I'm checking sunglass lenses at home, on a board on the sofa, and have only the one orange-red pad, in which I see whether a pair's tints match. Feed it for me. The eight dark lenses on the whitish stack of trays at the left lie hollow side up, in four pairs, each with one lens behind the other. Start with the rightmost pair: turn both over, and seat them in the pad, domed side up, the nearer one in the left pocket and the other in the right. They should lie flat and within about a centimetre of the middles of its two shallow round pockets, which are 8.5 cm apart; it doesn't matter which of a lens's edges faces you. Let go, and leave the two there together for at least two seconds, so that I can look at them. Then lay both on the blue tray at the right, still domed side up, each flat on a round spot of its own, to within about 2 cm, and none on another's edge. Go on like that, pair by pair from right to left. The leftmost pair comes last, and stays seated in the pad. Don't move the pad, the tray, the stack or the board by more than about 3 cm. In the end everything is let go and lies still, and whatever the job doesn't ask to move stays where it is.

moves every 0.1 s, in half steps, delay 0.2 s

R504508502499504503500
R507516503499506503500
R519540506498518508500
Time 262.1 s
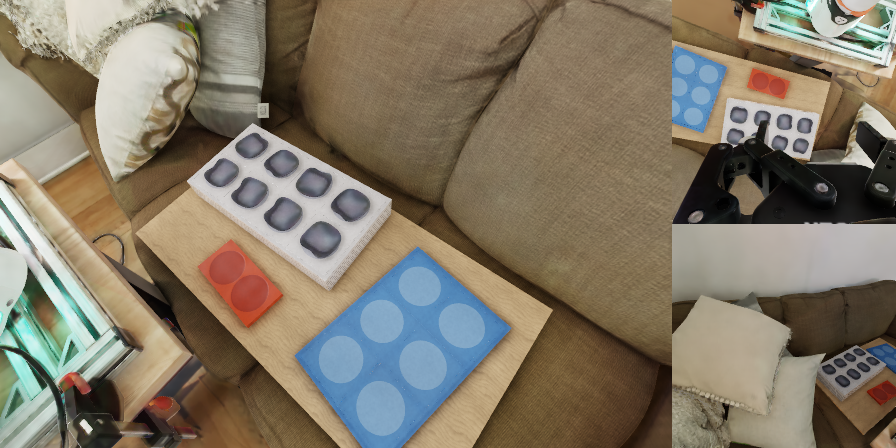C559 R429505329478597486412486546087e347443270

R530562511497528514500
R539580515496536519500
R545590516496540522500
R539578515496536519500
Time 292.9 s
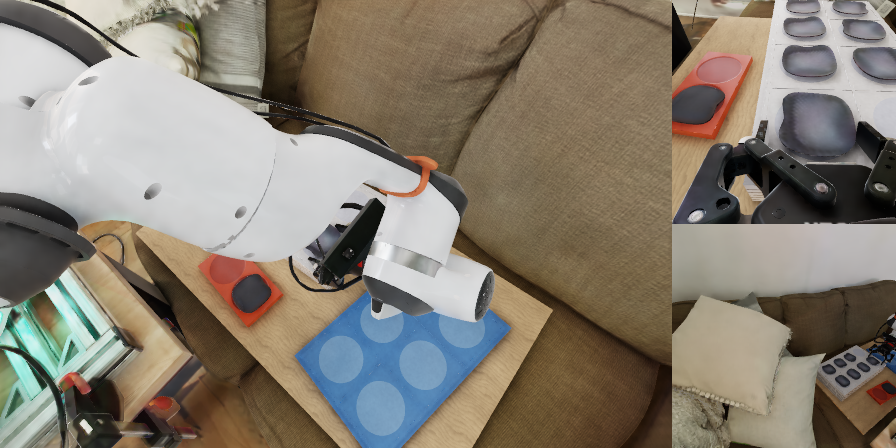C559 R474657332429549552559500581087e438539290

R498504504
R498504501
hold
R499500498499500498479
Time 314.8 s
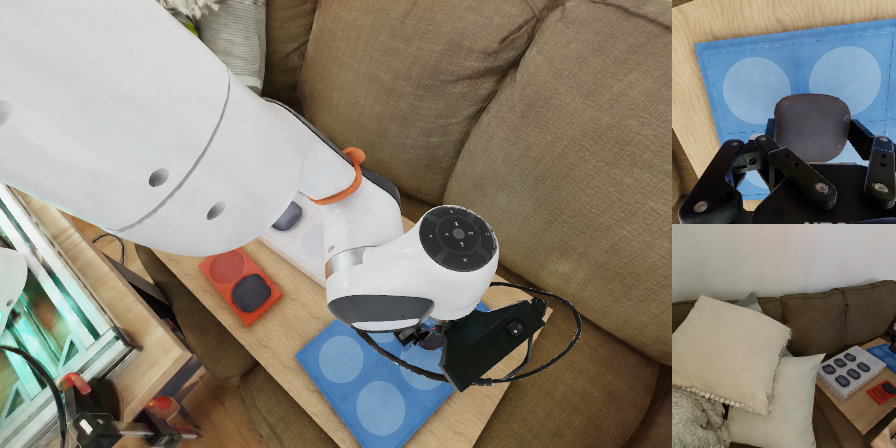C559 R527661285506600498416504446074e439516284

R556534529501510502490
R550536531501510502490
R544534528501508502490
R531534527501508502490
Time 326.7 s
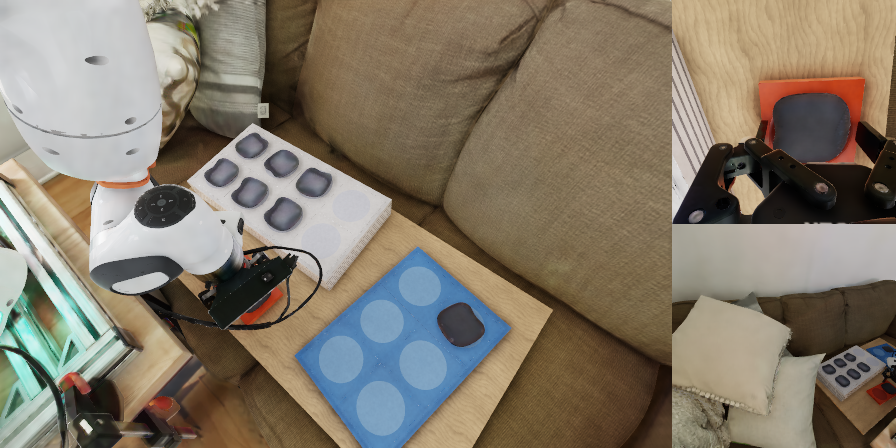C559 R434674307500600498425499434087e435507310

R499494503500500500479
R499492503500500500479
R498492501500500500475
R497494499498500501485
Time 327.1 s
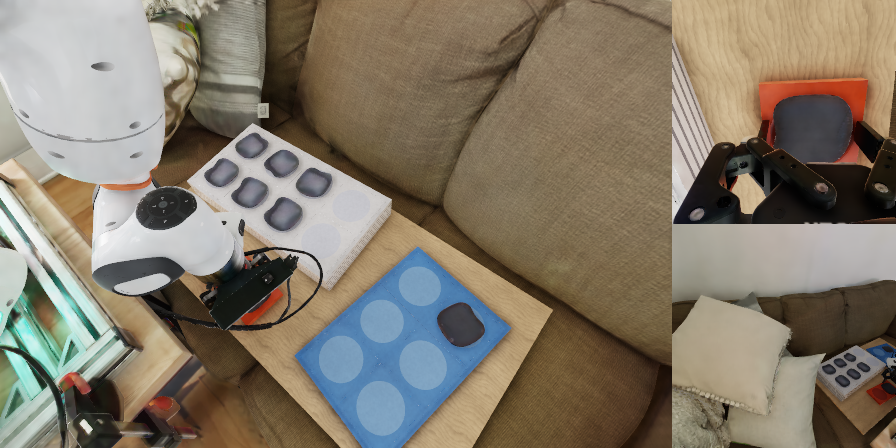C559 R435673307501600499425500434074e435508310

R497488499498500501460
R497482499498500501460
R499462498499500503460
R503444498
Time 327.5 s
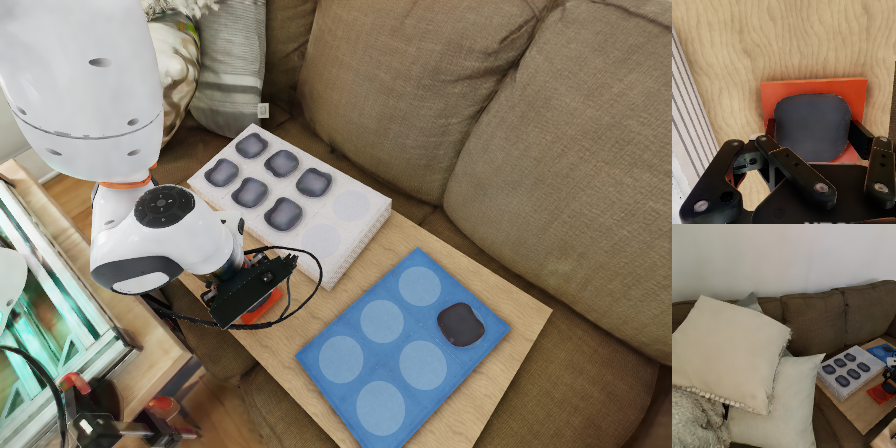C559 R435673307501600498424500435073e435506310

R523430487499506503490
R536422475499512503490
R553432461499520506490
R564444449499524506490
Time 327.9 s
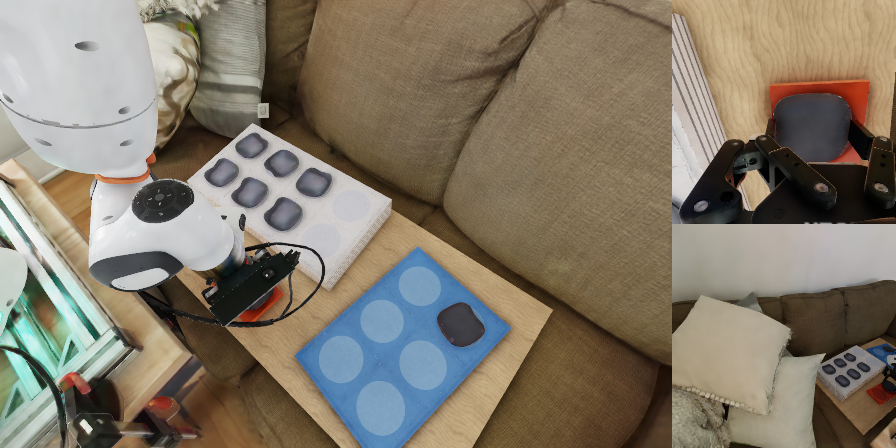C559 R440668307503600499422501437073e434501307

R571456444499526506490
R576468445501526504490
R580476450502526506490
R580482455502526506490
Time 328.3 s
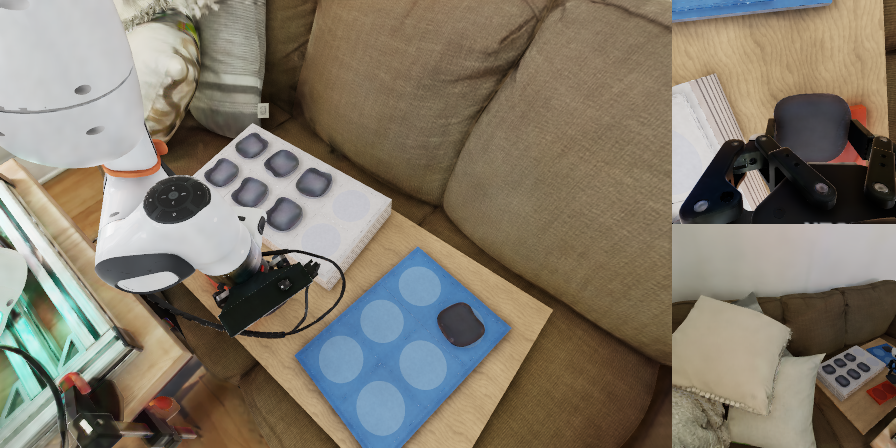C559 R452663299503600498415501448073e434495300

R556486472502518506490
R557486473502520506490
R561486473502522506490
R572486468502526506490
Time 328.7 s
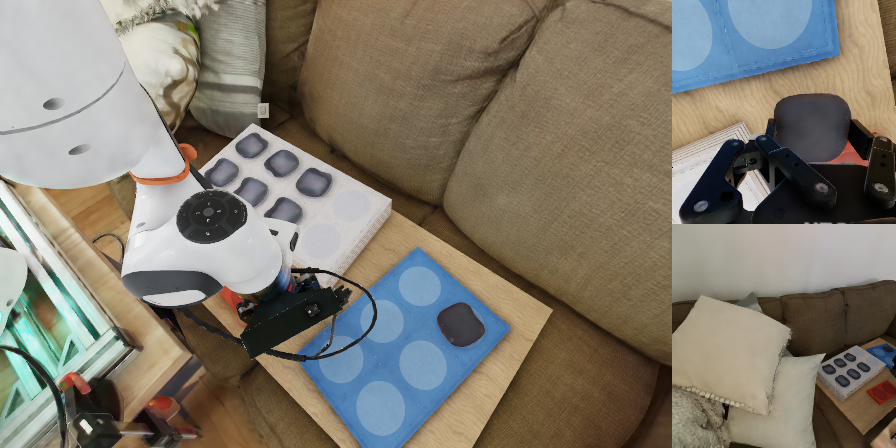C559 R461662294502600498410501456073e434494294

R558486472502520506490
R565488478501522504490
R570490486502528506490
R565492492502526506490
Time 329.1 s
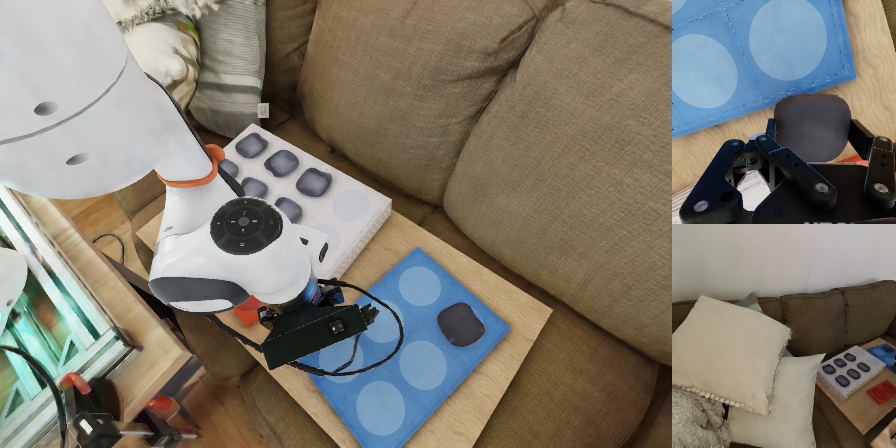C559 R471661290502600498406501467073e434494291

R572498506503532505490
R577504517502536503490
R567510520501534504490
R571514529501536504490
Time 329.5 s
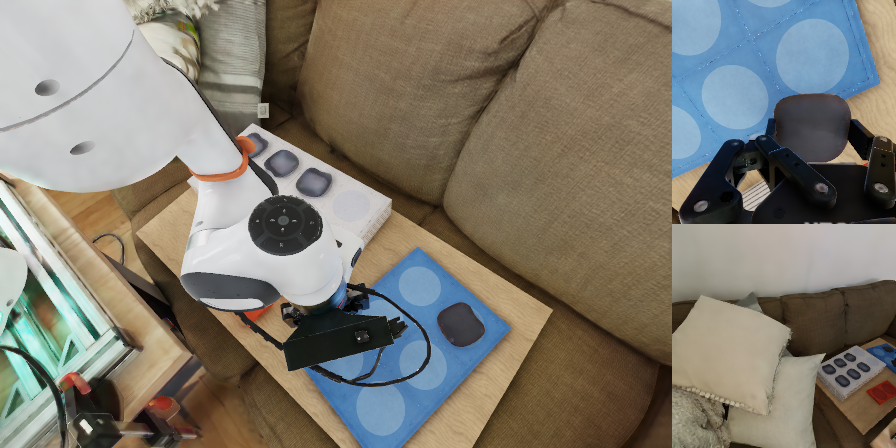C559 R482659291502600498402501483073e435495292

R574516534501538504490e510540529
R566516525499532506490
R572516524498534504490
R577516520496538505490
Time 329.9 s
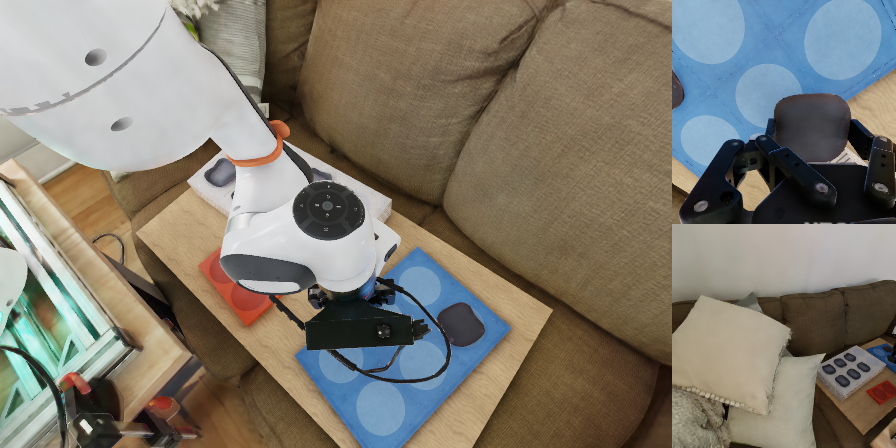C559 R494660298501600500400501503073e436499295

R568514514496532505490
R574514520496534505490
R581514522498536504490
R576514518498534504490
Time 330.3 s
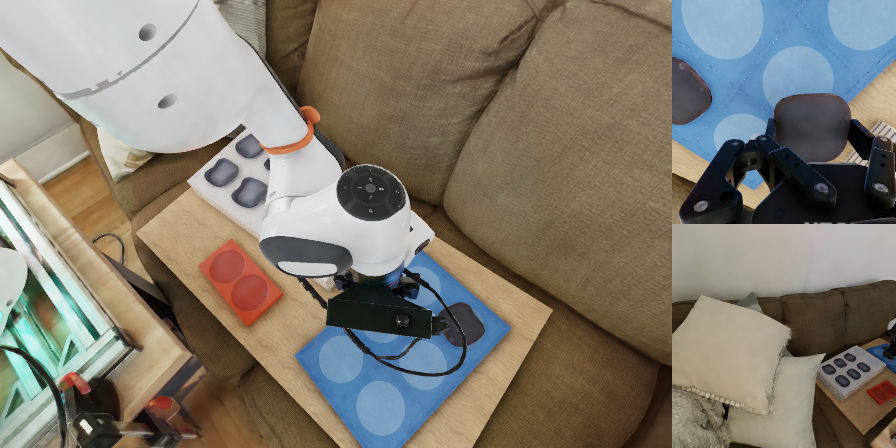C559 R504661303500600500402500522073e437504300

R578518519497534502490
R575520517495532503490
R565520514495528503490
R556528508495522503490
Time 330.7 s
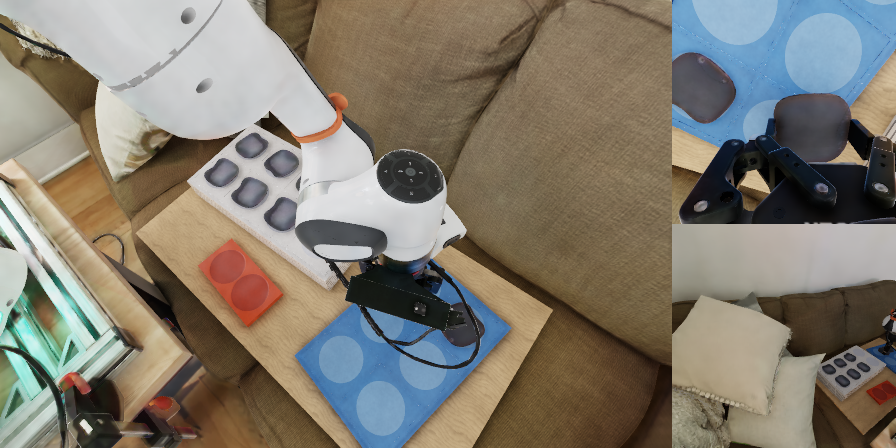C559 R514662309500600500408500539073e437511304

R546532503497518502490
R538534498498514504490
R529528492498510504490
R521526488497506502490
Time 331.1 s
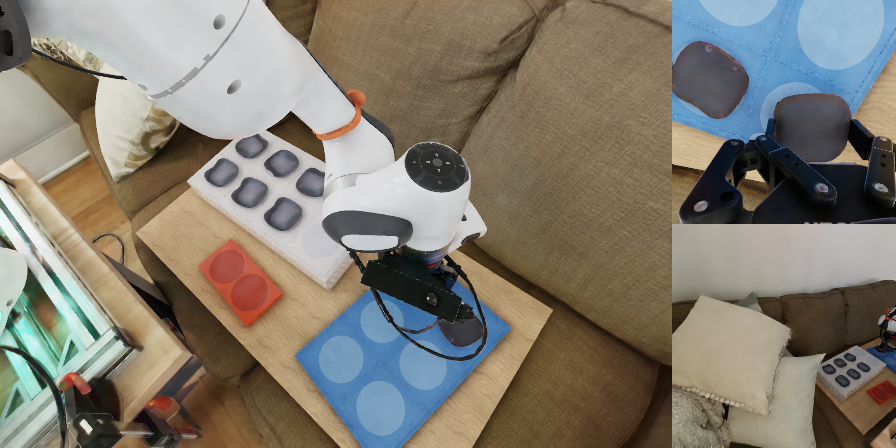C559 R520666312500600501412500548073e437517306

R515524487
R510522486
R510522486
R508514487
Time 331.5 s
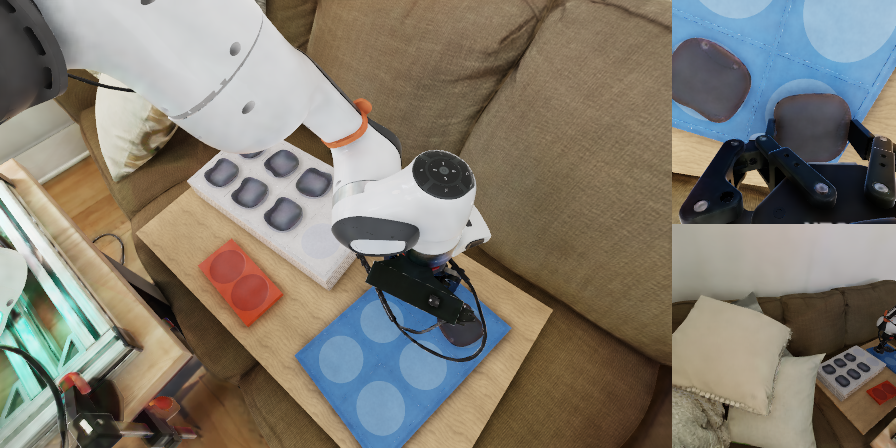C559 R521669312501600501413500550073e438522306

R507514485
R507512485
R507510485
R506508484496500505490
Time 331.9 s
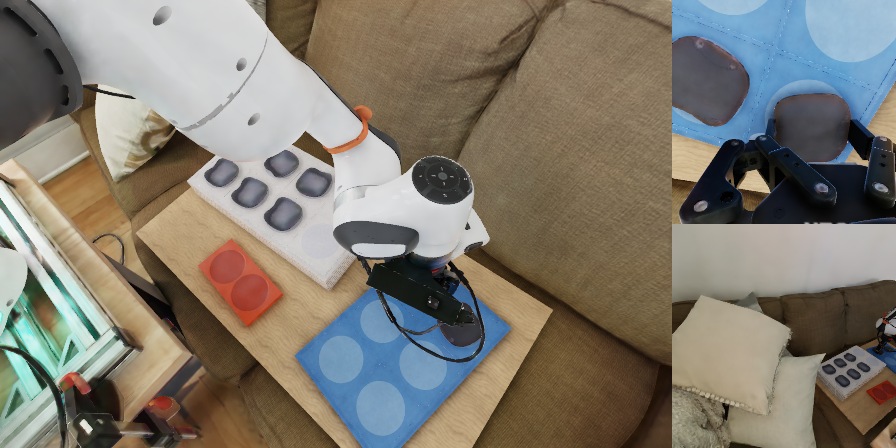C559 R521671312501600501413500550073e438525306

R504504485496500505490
R504502485
R504500485
R504498485
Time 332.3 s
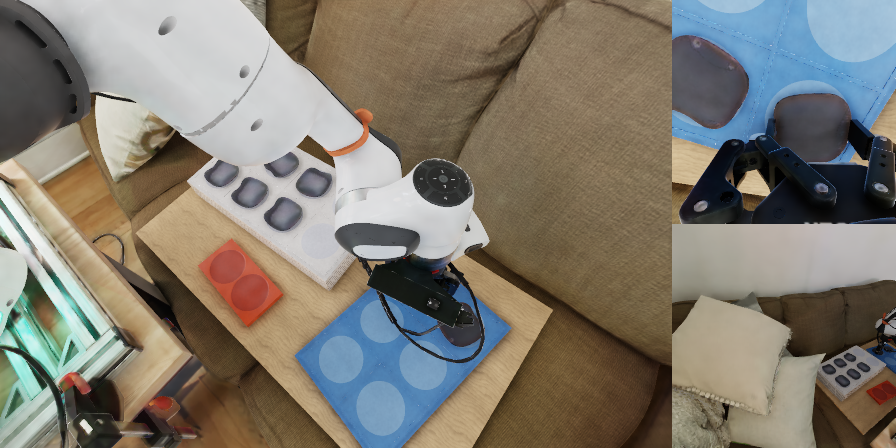C559 R521672312500600501413500550073e437526306

R505498487
R503500491
hold
hold
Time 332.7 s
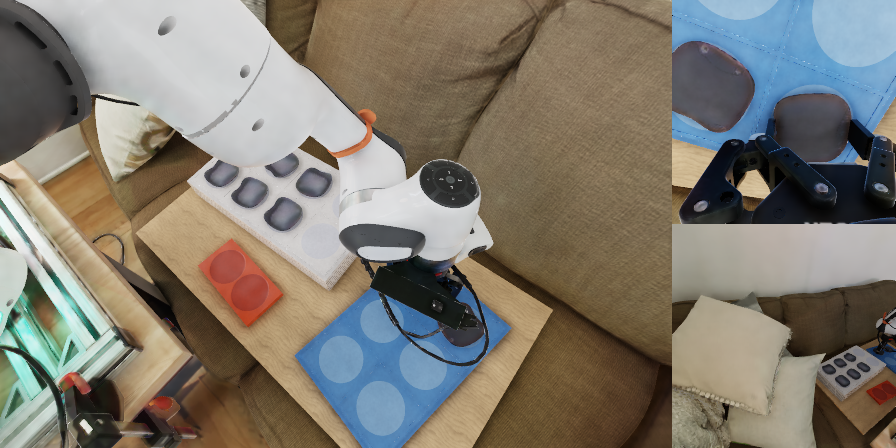C559 R522672310499600499413499550073e437527306

hold
hold
hold
hold
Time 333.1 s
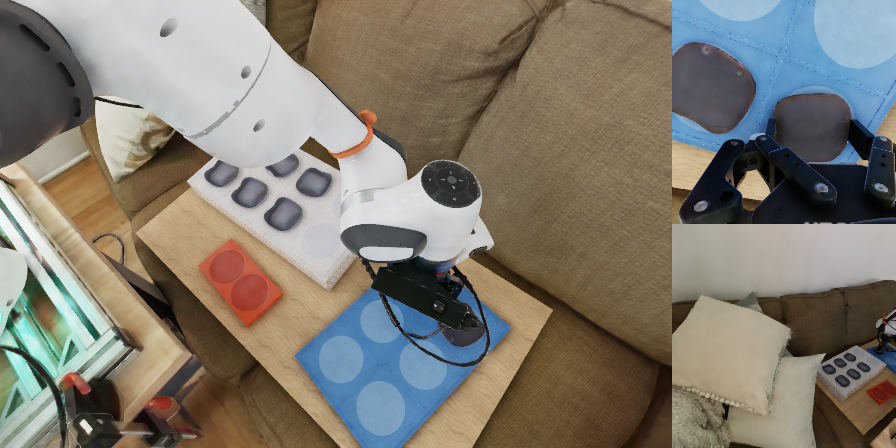C559 R522672310499600499413499550073e437527306

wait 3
R500498500500500500514
R500496500500500500514
R500490500500500500514
R500484500500500500509
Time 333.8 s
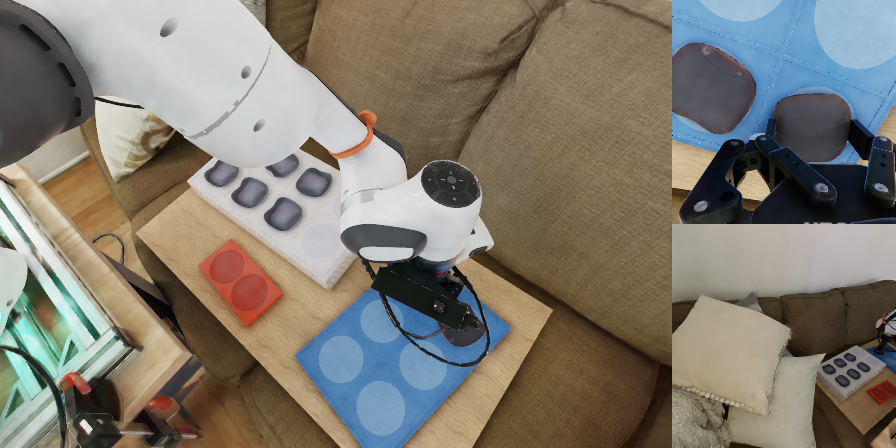C559 R522672310499600499413499550083e437527306

R498476501501502502500
R498468501499504503500
R492448503498510508500
R486430505497516514500
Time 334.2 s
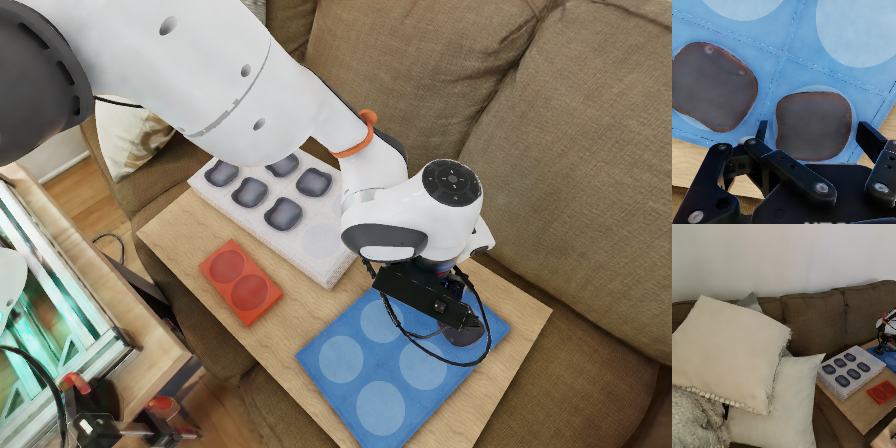C559 R523671310499600499414500550087e437526306

R479420512496524522500
R472414516494532526500
R467418523494538531500
R466428528493540532500
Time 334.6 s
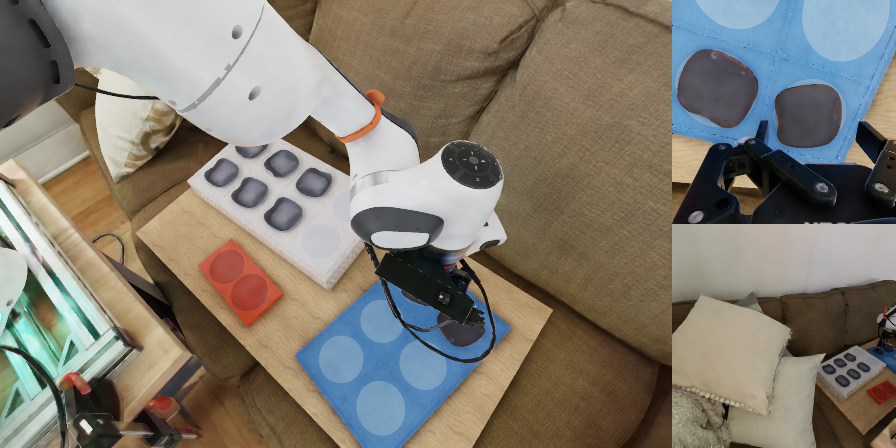C559 R522663311490599498420494559087e437522307

R462440533493542532500
R459452535493542532500
R452464543493542532500
R449474549493542532500
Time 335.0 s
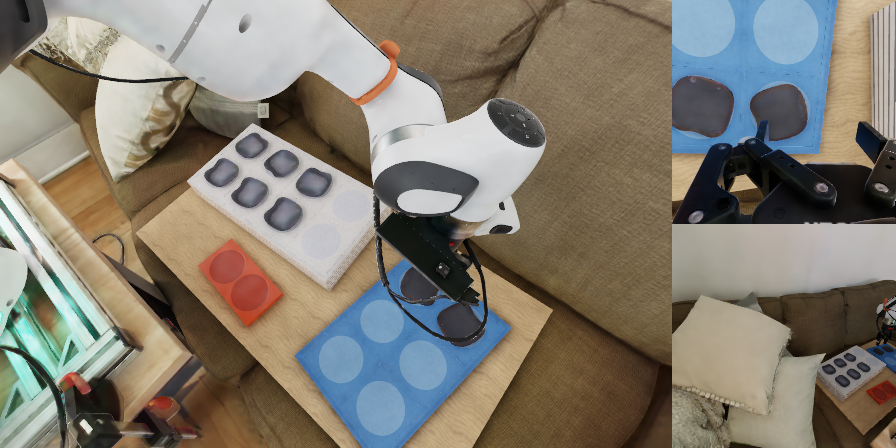C559 R515651317471596498438483577087e437519310

R446482556491542533500
R444490560491544533500
R445496562490542531500
R446500563491542530500
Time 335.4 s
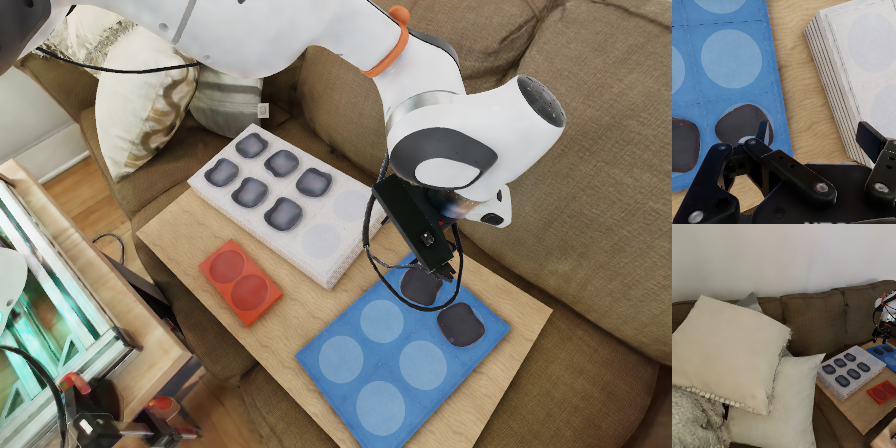C559 R506646326455589502460477589087e436521311

R446500566491544530500
R445498569493544532500
R444498570493544532500
R444500570493544532500
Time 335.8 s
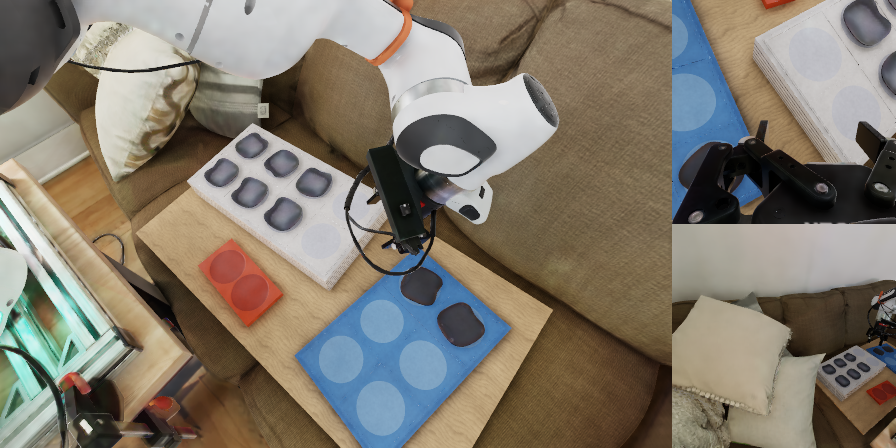C559 R497645336442581509484478596087e436526312

R442506571494544531500
R440508572494544531500
R457508554497534524500
R457506554497534524500
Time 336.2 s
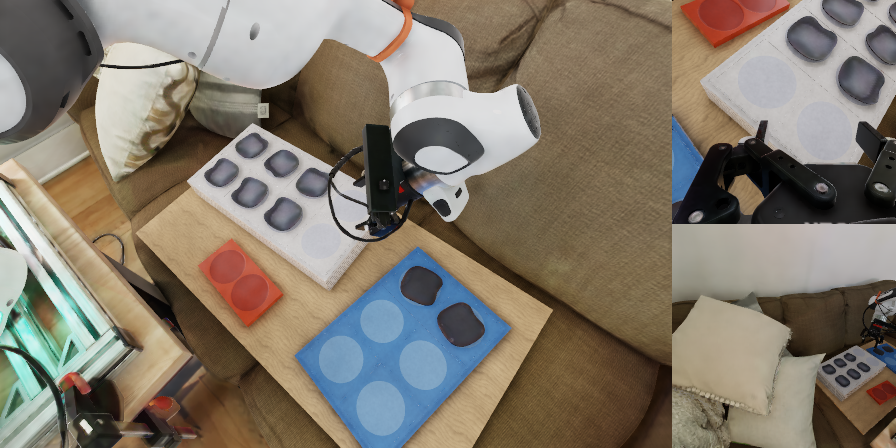C559 R488645347433572518507481598087e435530313

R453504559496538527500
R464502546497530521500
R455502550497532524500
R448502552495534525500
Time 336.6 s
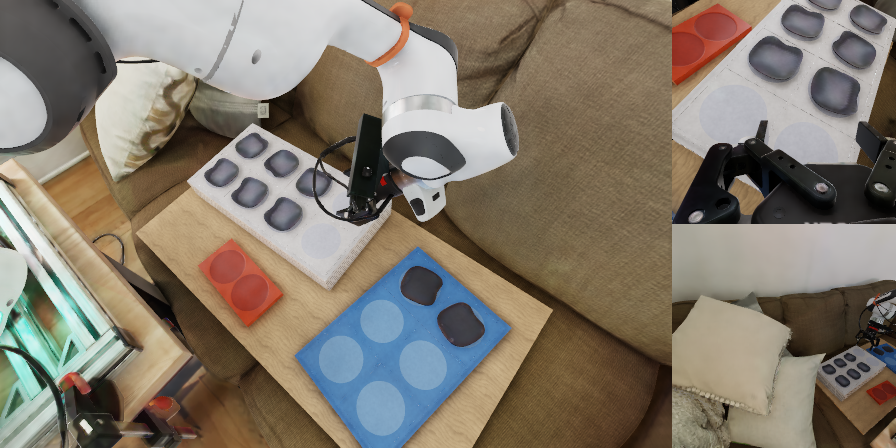C559 R482646355429566526522485596087e435532313

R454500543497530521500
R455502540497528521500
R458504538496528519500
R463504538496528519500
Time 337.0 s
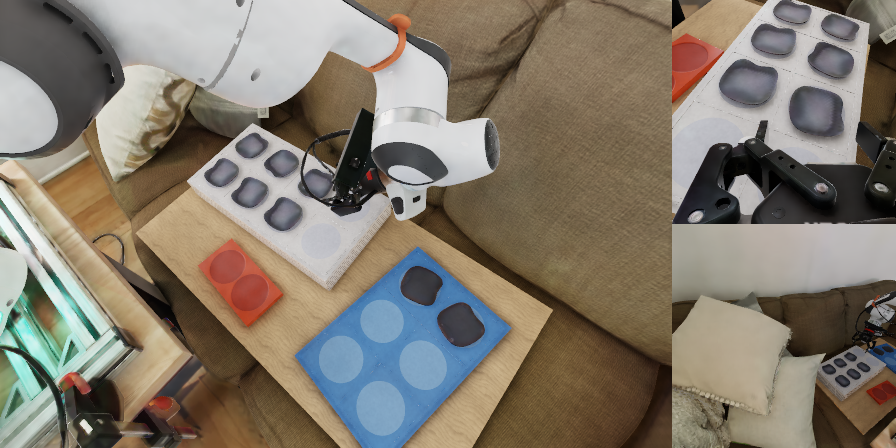C559 R476647362427559534535490593087e435533314

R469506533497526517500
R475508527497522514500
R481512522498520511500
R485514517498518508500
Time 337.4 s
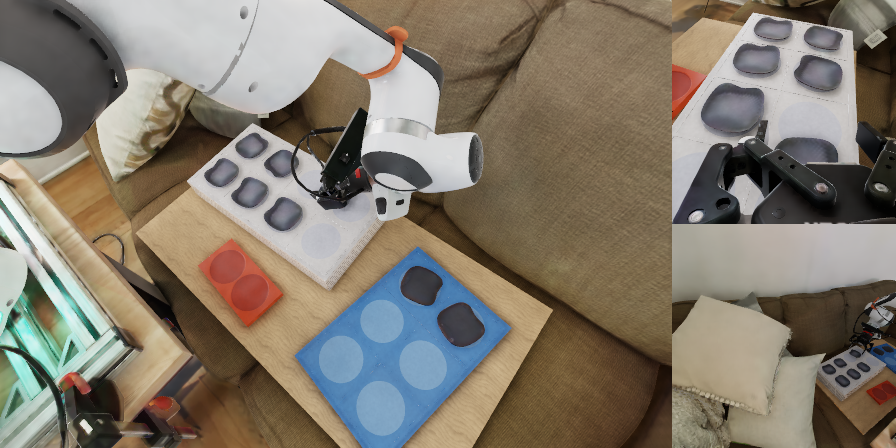C559 R471648367426553541546496589087e435533314

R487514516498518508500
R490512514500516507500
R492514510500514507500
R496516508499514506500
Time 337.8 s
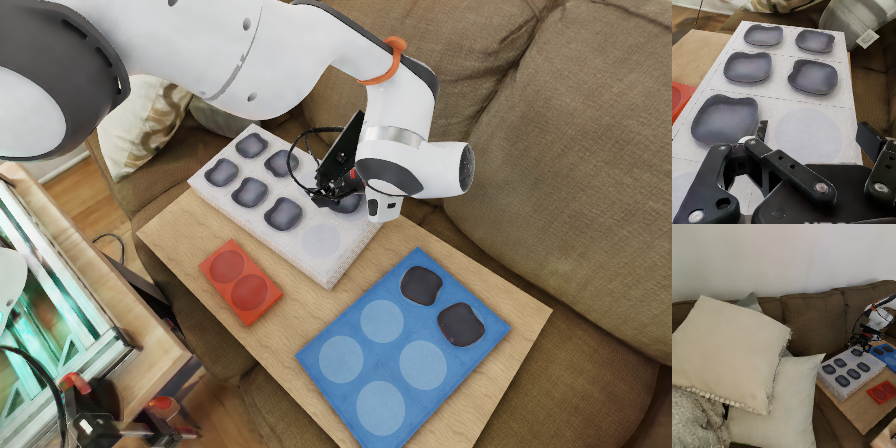C559 R469649369426551544550498587087e435534314

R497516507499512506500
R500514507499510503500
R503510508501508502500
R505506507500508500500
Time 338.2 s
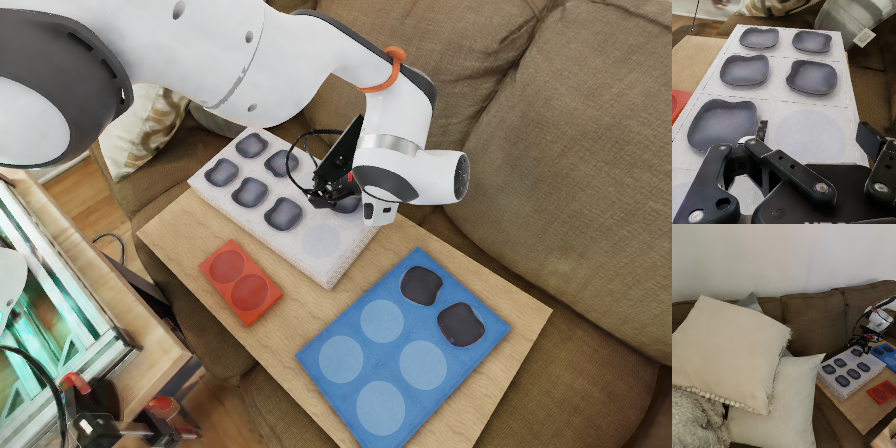C559 R468651369426549546553500585087e435535313

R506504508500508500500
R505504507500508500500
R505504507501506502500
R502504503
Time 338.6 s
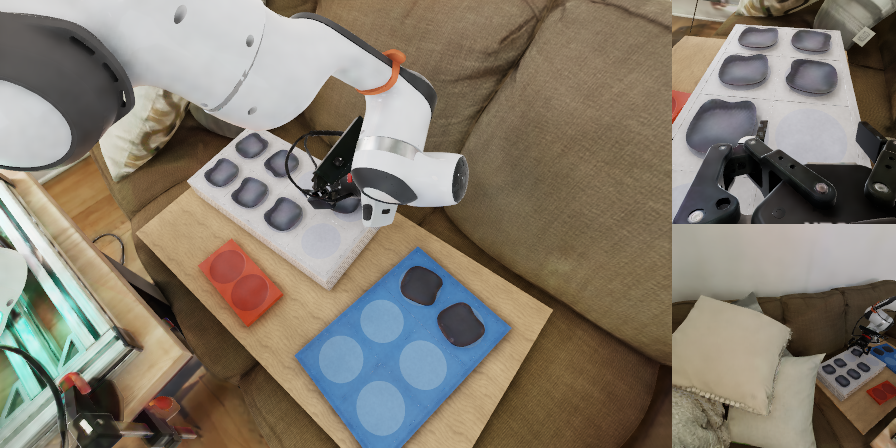C559 R468651369426549546554500584087e435535313

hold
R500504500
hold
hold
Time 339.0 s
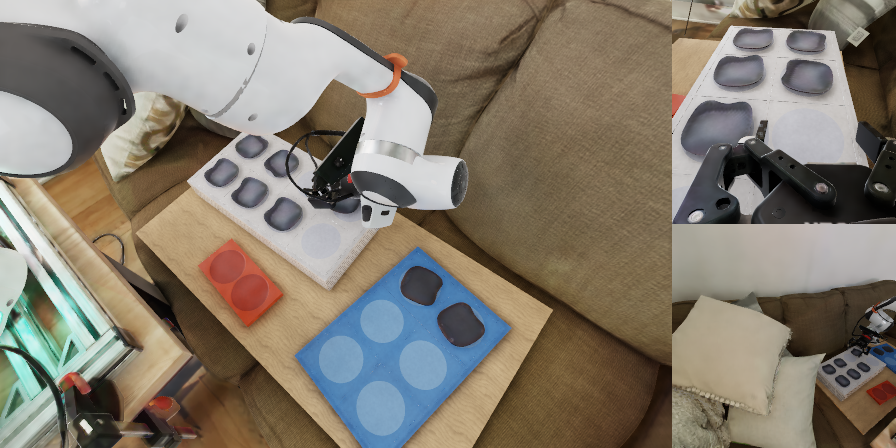C559 R469651370427548549556500583087e435535312

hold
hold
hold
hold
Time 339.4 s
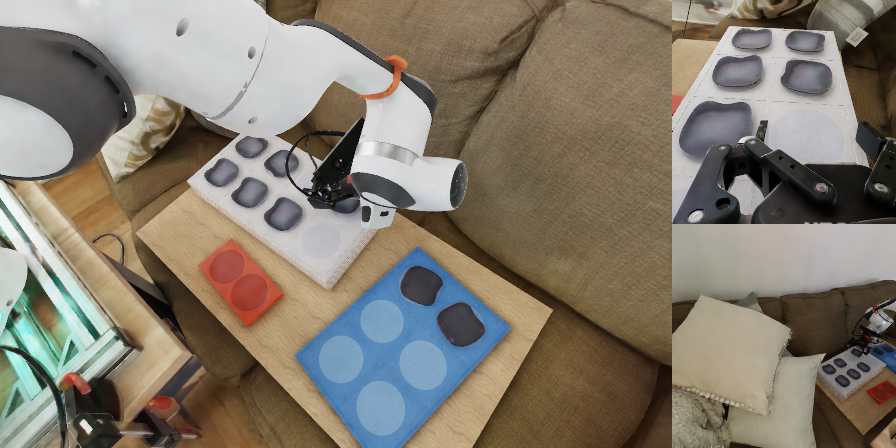C559 R469651370427548549556500583087e435536312

R507500493498500497500
R512500489498502497500
R529500478495506496500
R545498467494510495500
R557496459494512495500
R557494456495512493500
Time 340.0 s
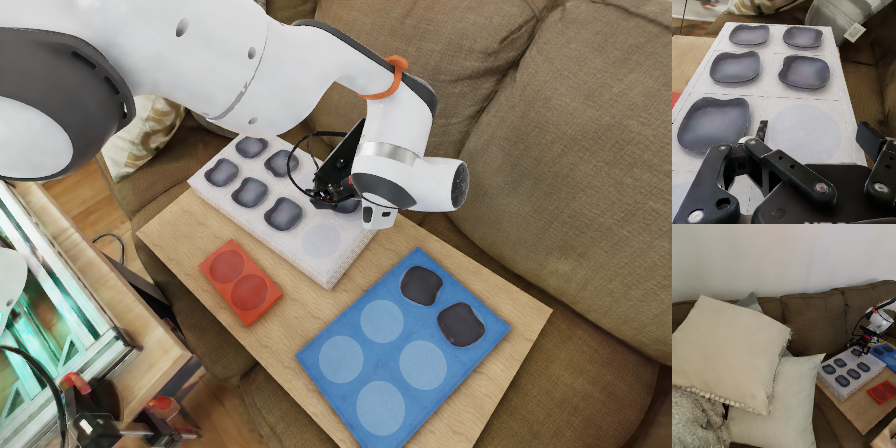C559 R472652369430550550558500582087e435536311

R551496461497512495500
R532500473497508495500
R525500480496506498500
R521502485496506498500
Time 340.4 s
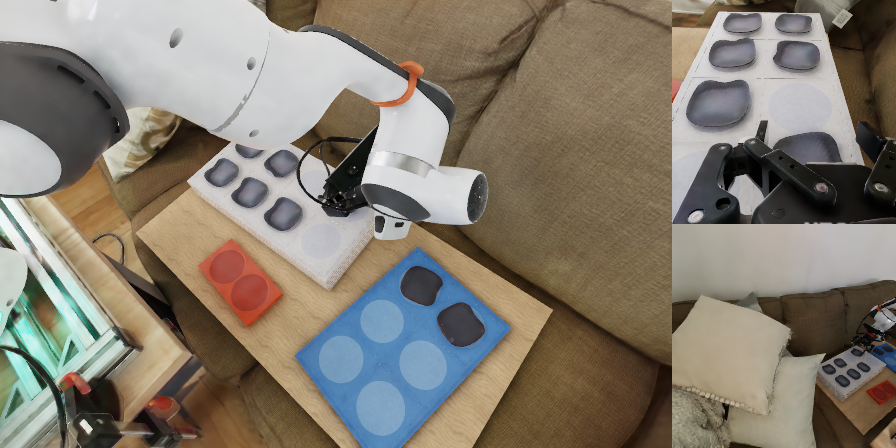C559 R480651363435554553563500577087e436536308

R520500486496504498500
R520502486498504497500
R519502485
R519502485499506498500
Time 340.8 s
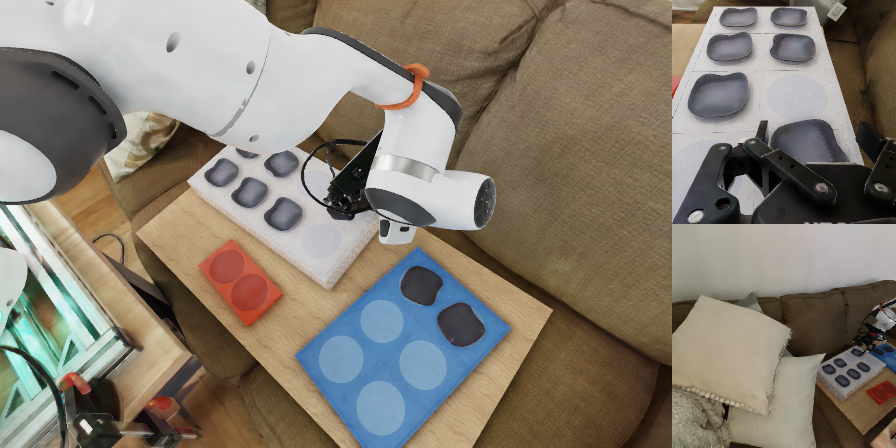C559 R483651362436555554565500576087e436536306

R519502485499506498500
R514502488
R510502490
R508502494
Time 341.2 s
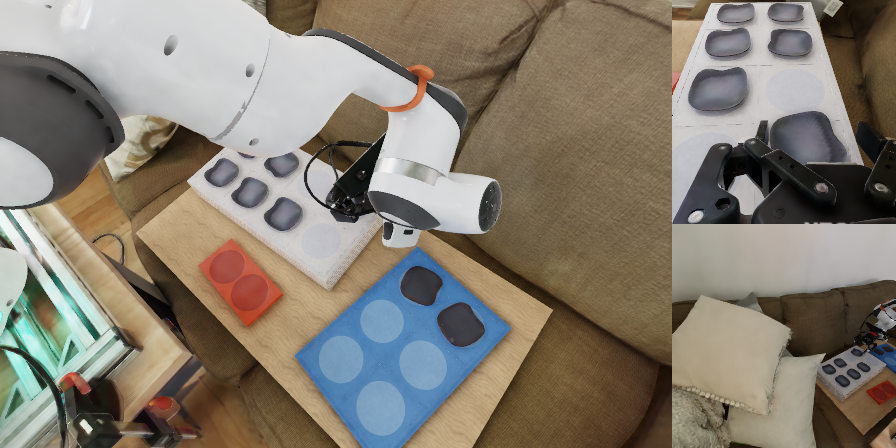C559 R485651360438556555566500575087e436536306

R507502495
R505504497
R504504495
R502502496
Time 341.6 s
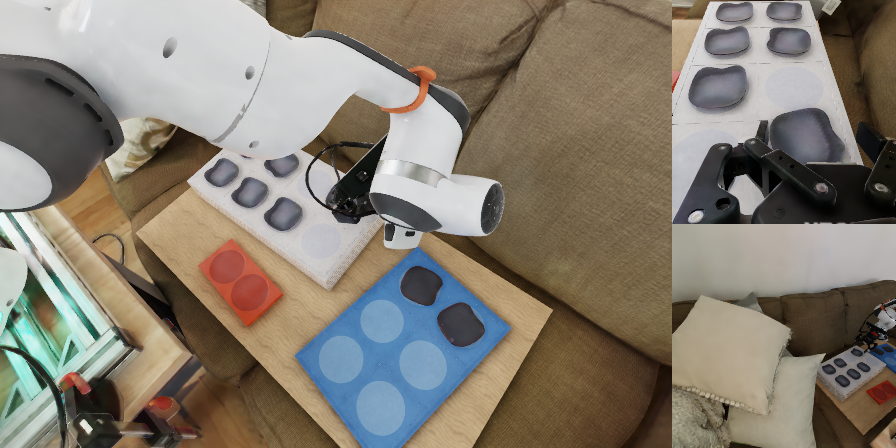C559 R485651360438556555566500575087e436536305

hold
hold
R498498501
R497496502
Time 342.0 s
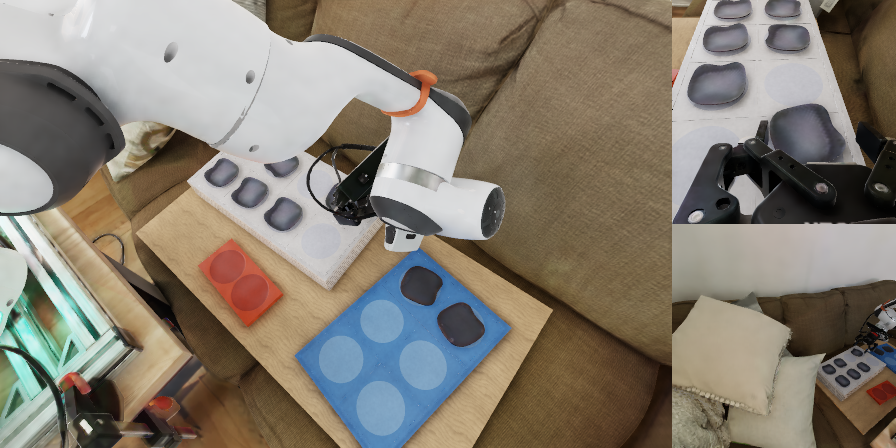C559 R486652359439556556567500574087e436537305

R496496501
R496498501
hold
hold
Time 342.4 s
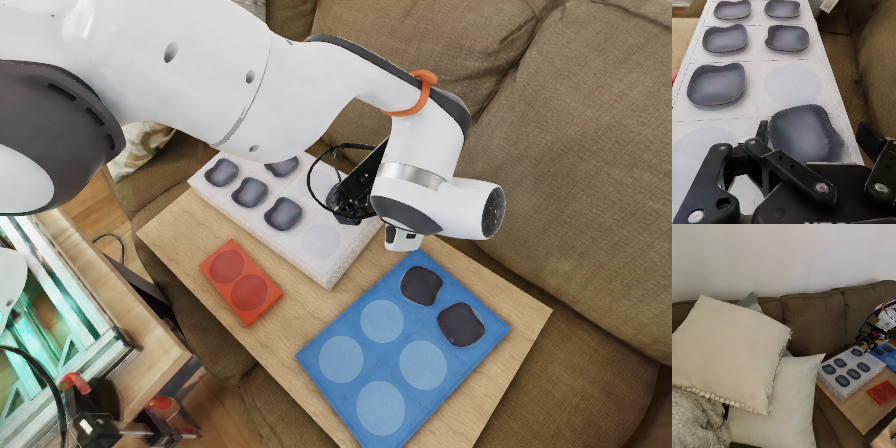C559 R486652359439556555567500574087e436537305

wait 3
R497512499
R496526501500498500500
R496538501500496500500
R497548499499494498500
R500540500
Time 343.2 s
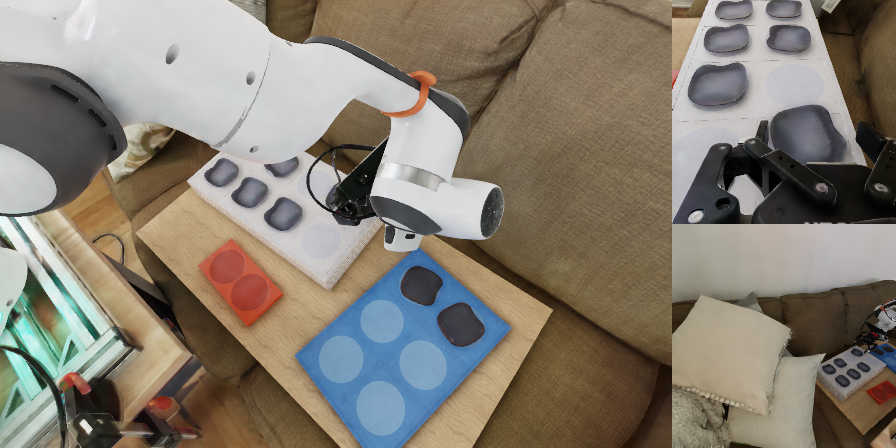C559 R485654360438556555566500575087e436540305

R502528499
R504516495
R505506494
R505502494
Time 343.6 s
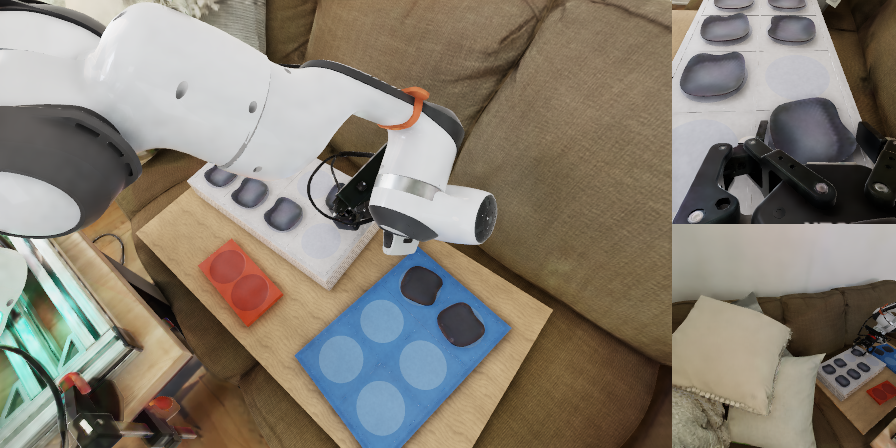C559 R484658360437556555565499576087e434545305

R504502492
R501504494
R499504496
R498504497
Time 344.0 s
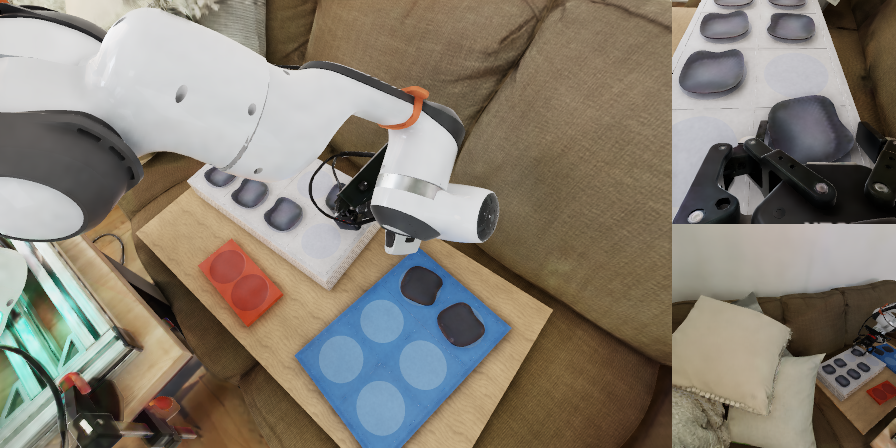C559 R485658360437556554565500576087e434546305

hold
R498500501501500502479
R498498501501500502479
R500500500501502502475
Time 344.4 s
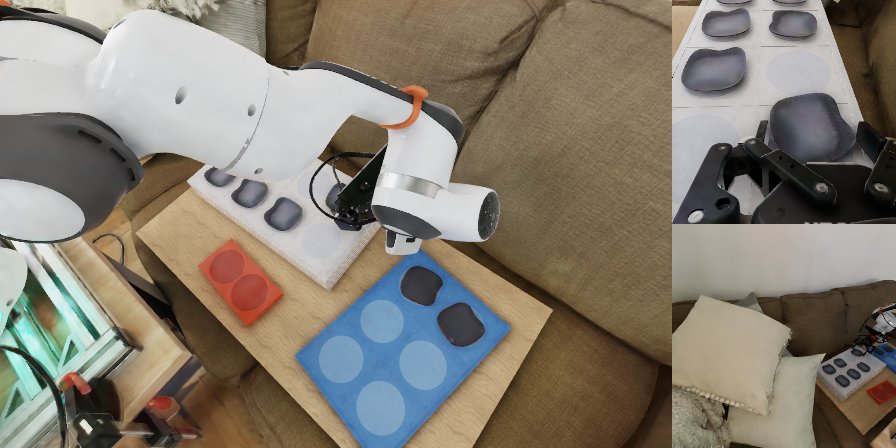C559 R485658359437557553565500576085e434547305

R498500501503502501481
R498492501503502501460
R498486501503502501460
R496470498506498498460
